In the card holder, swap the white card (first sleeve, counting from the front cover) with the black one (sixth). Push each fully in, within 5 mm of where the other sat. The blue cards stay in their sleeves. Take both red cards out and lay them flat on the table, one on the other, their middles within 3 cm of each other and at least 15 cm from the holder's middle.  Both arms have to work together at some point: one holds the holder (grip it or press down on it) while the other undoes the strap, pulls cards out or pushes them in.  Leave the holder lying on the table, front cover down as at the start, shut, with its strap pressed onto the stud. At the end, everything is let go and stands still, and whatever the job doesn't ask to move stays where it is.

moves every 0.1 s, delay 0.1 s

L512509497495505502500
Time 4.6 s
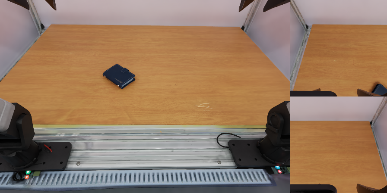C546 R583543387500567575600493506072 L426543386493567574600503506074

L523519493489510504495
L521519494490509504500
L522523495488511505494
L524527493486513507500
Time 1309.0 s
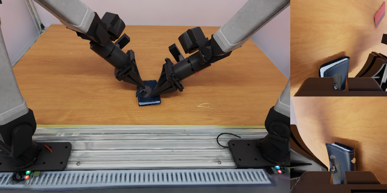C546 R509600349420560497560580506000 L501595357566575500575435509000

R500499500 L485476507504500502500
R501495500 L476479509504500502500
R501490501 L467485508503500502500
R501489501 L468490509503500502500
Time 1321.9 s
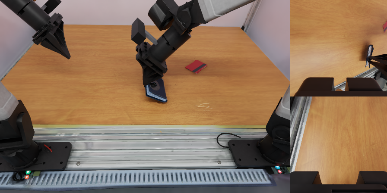C546 R501591359434575496490496599018 L445571363554584501584446507000

R496479498499497519500
R491484501499498518500
R488489502498500516500
R489492502496501515500
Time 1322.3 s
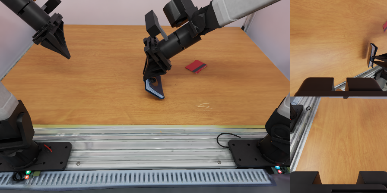C546 R500586362420560498491491599018 L445571363554584501584446507000

R490493503495502514500
R490496503495502513500
R491500502494502512500
R491505502492502512500
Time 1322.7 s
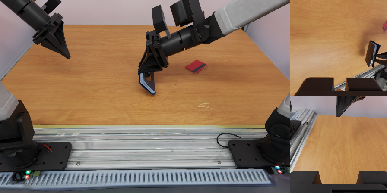C546 R496582366410544502496486599018 L445571363554584501584446507000

R492508502491503511500
R492509503490503511500
R492509503490502510500
R493509503491502509500
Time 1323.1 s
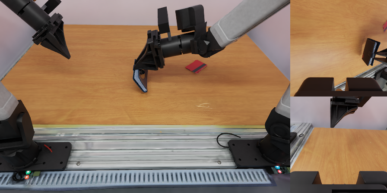C546 R493582369404528506502486599018 L445571363554584501584446507000

R495509500491501506500
R495509499492501505500
R495508501493501506500
R494508503494501506500
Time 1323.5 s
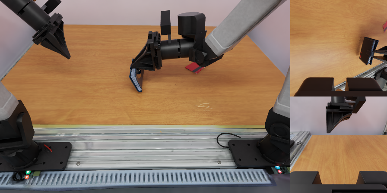C546 R491582371402518508506488599018 L445571363554584501584446507000

R496510502493501504500
R498510500493500504500
R499510499495500505500
R500511499495499506500
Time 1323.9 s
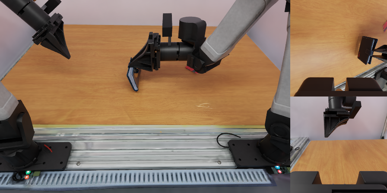C546 R490582372401509510509489599018 L445571363554584501584446507000

R500513497495499506500
R500513497494498503500
R500512497493498500500
R499508498495498499500
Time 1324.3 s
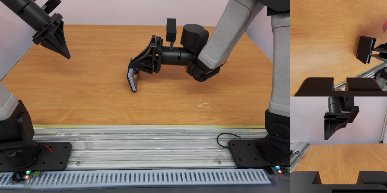C546 R490583372401502510510491599018 L445571363554584501584446507000

R499505499497499500500
R498505500
R499506500
R499505500
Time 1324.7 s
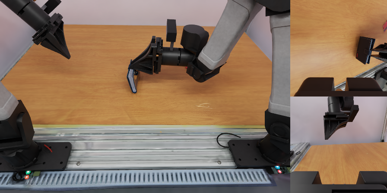C546 R490584372400502509509493599018 L445571363554584501584446507000

R498503500
R498503500
R499503501
R499502501
R499502501
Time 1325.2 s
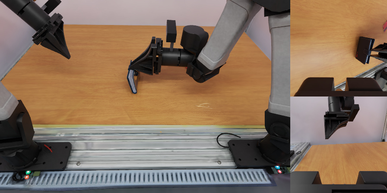C546 R490584372400502509508493599018 L445571363554584501584446507000

R499502501
R499502501
R499502501
hold
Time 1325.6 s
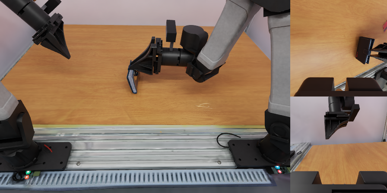C546 R490584372400502508508494599018 L445571363554584501584446507000

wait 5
R504502501500501499508
R508502500
R511502499
R514503498
R519504497
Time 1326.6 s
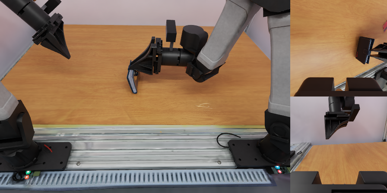C546 R490584372400502507507494600018 L445571363554584501584446507000

R523505497
R525505497499501498500
R525505497499501497500
R525505496499502496500
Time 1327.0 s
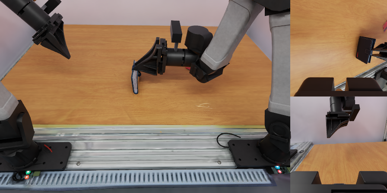C546 R494585371400502506506494600018 L445571363554584501584446507000

R526507496500502496500
R526508496500502495500
R525509496501502495500
R520507497501502496500
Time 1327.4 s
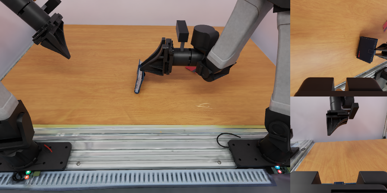C546 R499585371400505506506495600018 L445571363554584501584446507000

R518509497501502496500
R518509497500503496500
R519510496500503496500
R519511496499503495500
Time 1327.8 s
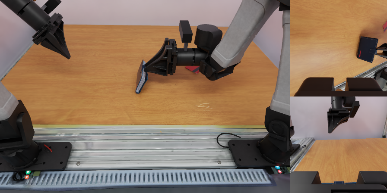C546 R502586371400507505505493600018 L445571363554584501584446507000

R518512496499503495500
R518512496499503495500
R516512496499503496500
R513511496499504496500
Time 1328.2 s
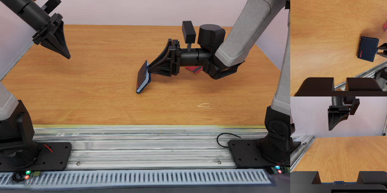C546 R505587371401509505504493600018 L445571363554584501584446507000

R510509497499504497500
R509508497499504497500
R508508497498504497500
R508508497499504497500
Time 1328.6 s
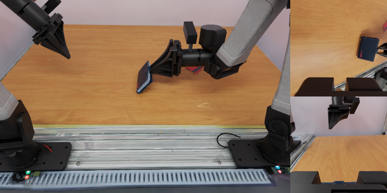C546 R506587371401510505504492600018 L445571363554584501584446507000

R508508497499504497500
R508508497499504498500
R507508497499504498500
R507509496498504497500
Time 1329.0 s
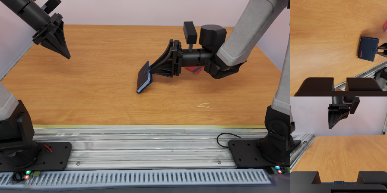C546 R506587371401510505504492600018 L445571363554584501584446507000

R507509496498504497500
R507508497498504497500
R507508497498504498500
R507507497499504498500
R507509496498504497500
R507508496498504497500
R510510496498504496500
R512512496498504495500
R514514496498503494500
R515515496499504493500
R515517496499504492500
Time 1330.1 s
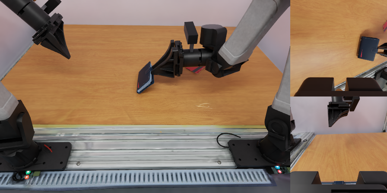C546 R508589371401513505504494600018 L445571363554584501584446507000

R514519497500504491500
R513518498502504491500
R512515499503503491509
R509508502505503494500
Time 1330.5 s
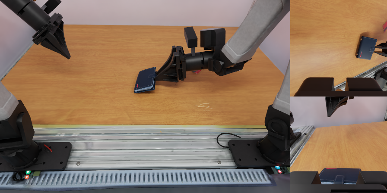C546 R512595369403523504504500600018 L445571363554584501584446507000

R507502504507503495495
R504497504509500497495
R503496503509500498495
R500500500500500500495
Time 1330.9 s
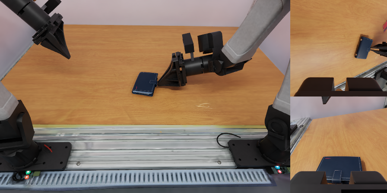C546 R514601368405531506507504600009 L445571363554584501584446507000

R500500500500500500495
hold
R499492503503499501500
R498492503504500502500
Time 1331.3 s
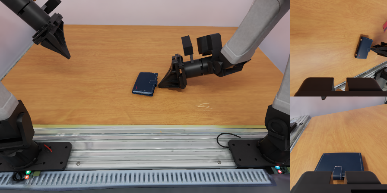C546 R515603368406533506508506600000 L445571363554584501584446507000

R498492503504500502500
R499492503504500502500
R499492503504500501500
R499492502504500501500
